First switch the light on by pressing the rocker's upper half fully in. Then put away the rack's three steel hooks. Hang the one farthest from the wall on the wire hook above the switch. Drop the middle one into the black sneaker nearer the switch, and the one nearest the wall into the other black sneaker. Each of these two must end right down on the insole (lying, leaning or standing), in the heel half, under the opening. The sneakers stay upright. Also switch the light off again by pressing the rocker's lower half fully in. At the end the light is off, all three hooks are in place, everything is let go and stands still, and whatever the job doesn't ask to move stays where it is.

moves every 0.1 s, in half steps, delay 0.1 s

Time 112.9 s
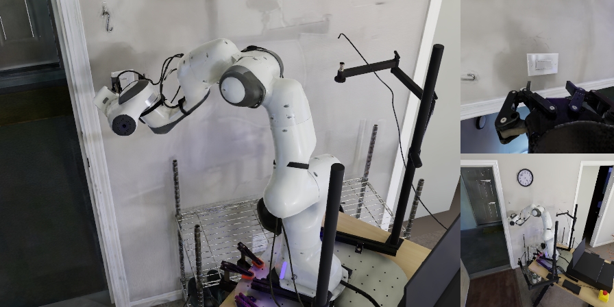C537 R403758673475526593506596474087e516686575

R521494495
R511496498
hold
R497504501
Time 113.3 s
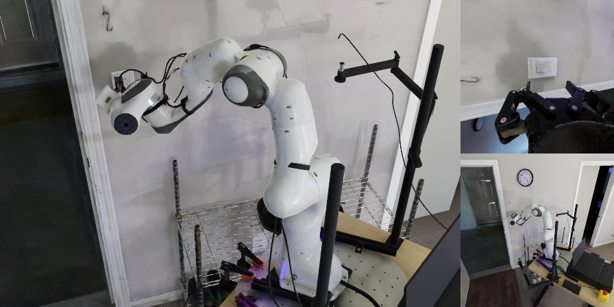C537 R406757672477527593508596474087e518684574

R494504501
R493504503
R493504503
R493502503
R493502503
R493502503
R493502503
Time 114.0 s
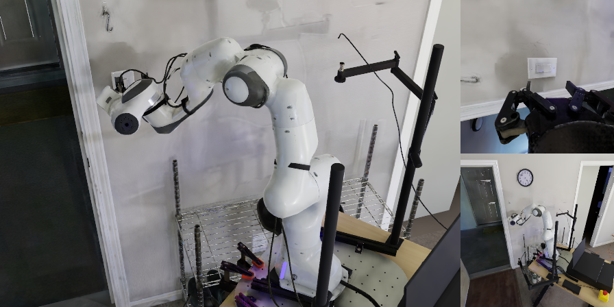C537 R407758672477528593509596473087e518684573

R493500503
R493500503
R495500504
R495500504
R496502502
R496504502
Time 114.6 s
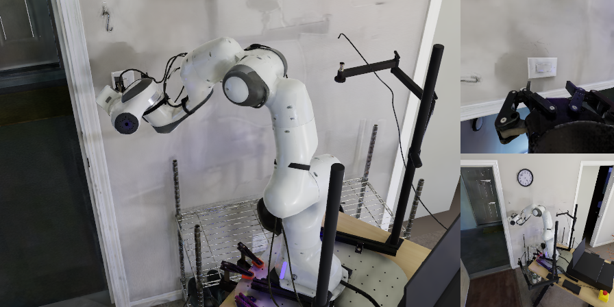C537 R406757672477528593508596473087e518684574

R497504501
hold
hold
hold
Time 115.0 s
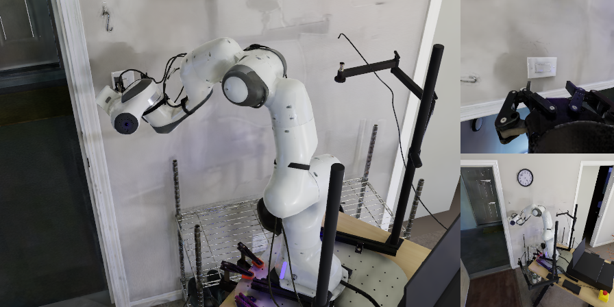C537 R406758672477528593508596473087e517684574

hold
hold
hold
hold
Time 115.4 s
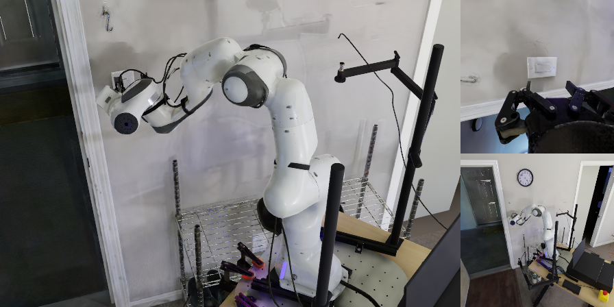C537 R406758672477528593508596473087e517684574

hold
hold
hold
hold
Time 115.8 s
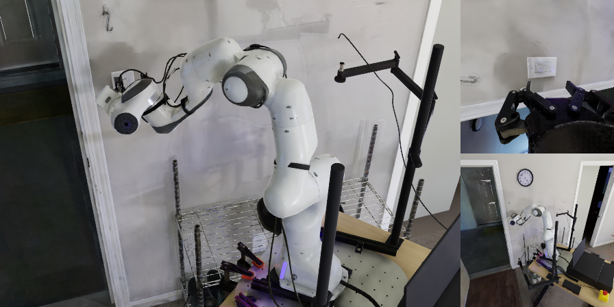C537 R406758672477528593508596473087e517684574

hold
hold
hold
hold
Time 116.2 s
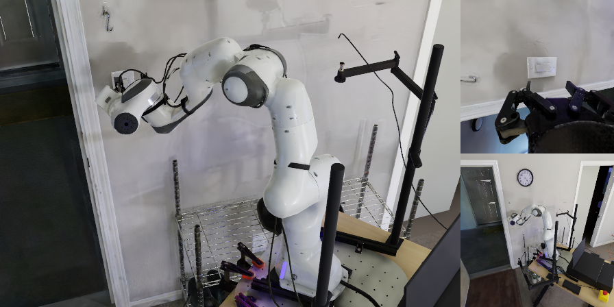C537 R406758672477528593508596473087e517684574

done
